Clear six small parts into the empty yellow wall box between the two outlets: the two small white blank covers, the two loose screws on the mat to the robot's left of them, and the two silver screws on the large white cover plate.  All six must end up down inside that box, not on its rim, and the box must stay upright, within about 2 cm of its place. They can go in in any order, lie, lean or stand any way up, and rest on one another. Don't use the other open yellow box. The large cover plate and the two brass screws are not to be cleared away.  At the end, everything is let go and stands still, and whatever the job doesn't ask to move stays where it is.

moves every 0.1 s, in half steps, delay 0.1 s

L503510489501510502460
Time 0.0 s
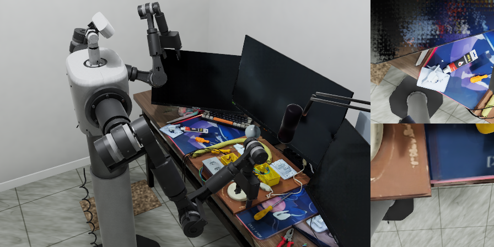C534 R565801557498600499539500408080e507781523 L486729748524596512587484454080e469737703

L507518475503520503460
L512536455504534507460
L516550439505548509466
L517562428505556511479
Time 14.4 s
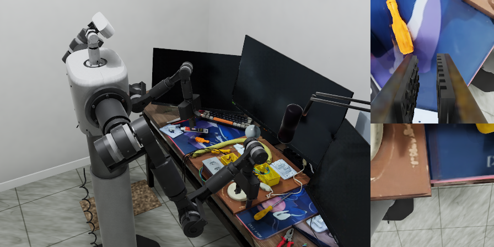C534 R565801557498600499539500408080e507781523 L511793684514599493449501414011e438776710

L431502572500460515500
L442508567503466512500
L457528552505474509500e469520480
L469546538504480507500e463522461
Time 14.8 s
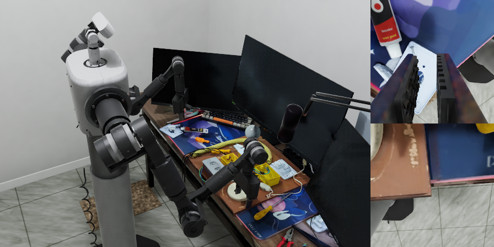C534 R565801557498600499539500408080e507781523 L498794700505600498475500403011e432780709

L477570515500488506500
L485588506500492506500
L487572504502494506500e464518454
L490550503e474510447
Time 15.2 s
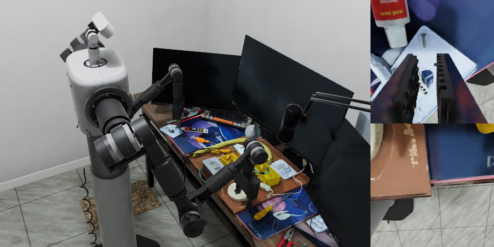C534 R565801557498600499539500408080e507781523 L494808705501600501484501401011e424785703

L495526491
L496508495
hold
hold
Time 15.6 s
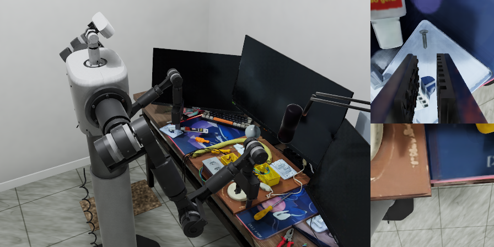C534 R565801557498600499539500408080e507781523 L493813705500600501484501401011e420786697

L500514500498498501500
L498528501
L496530501
L496530501500496500500e487502470
L496518501e494500471
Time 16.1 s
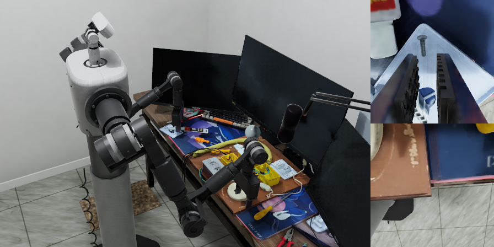C534 R565801557498600499539500408080e507781523 L494818706501600501486501401011e419787696

L496504493
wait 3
L500502500
L500504500498502501500
L500506500
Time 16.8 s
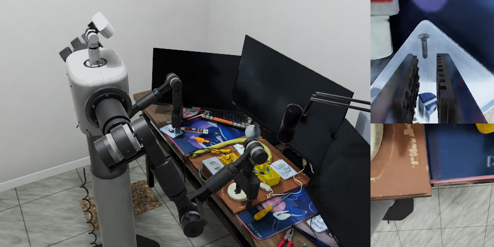C534 R565801557498600499539500408080e507781523 L493820705500600500487500401011e418787693

L500504500
L500504500e502498485
L500504500e501498483
L499504496
